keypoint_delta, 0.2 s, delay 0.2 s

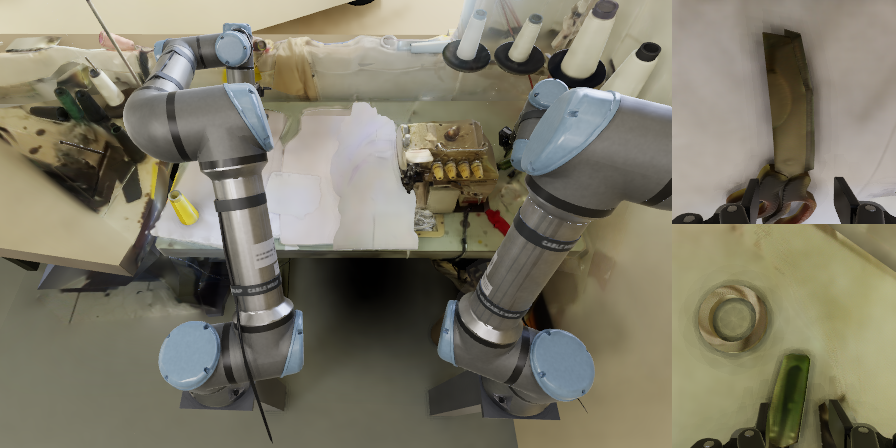R 502 903 706, 17 97 19, 63 5 -78, 45. L -284 893 759, -4 82 -57, 100 0 -7, 55. Camera 939, -2 88 48, 100 2 0

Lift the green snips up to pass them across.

R496502509504501498503499486 L500500500495500500504500500
